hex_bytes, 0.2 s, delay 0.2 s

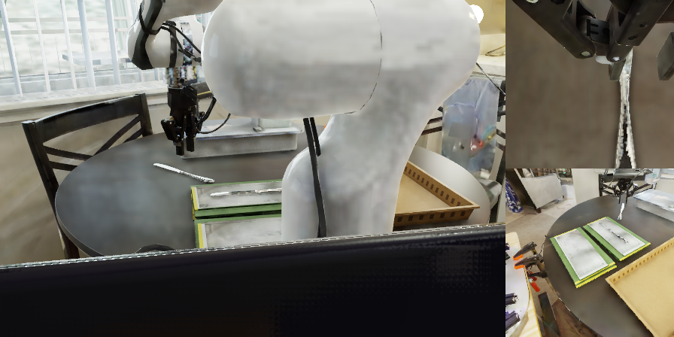R -174 362 1144, 0 100 0, 57 0 82, 34. Camera 433, 0 34 94, 100 0 0

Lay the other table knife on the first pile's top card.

81F7FF8357FF8058359D5
